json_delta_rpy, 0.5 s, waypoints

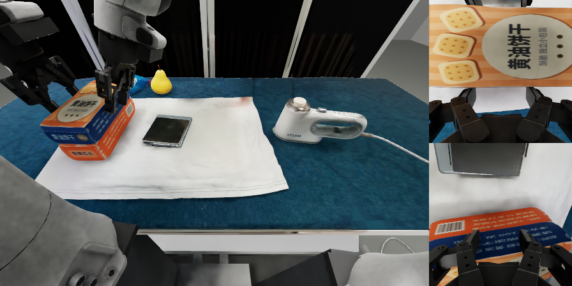R 308 305 101, -26 31 -91, -96 -12 24, 53. L 291 427 102, 0 -25 -97, -99 -12 3, 67. Camera -23 12 331, 69 9 -72, 13 -99 0

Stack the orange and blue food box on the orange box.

{"right": {"position": {"x": 1.6, "y": -10.3, "z": 1.6}, "rotation": {"roll": 0.4, "pitch": 0.0, "yaw": 0.0}}, "left": {"position": {"x": -0.4, "y": 9.3, "z": 0.0}, "rotation": {"roll": -0.9, "pitch": 0.1, "yaw": -0.6}}}
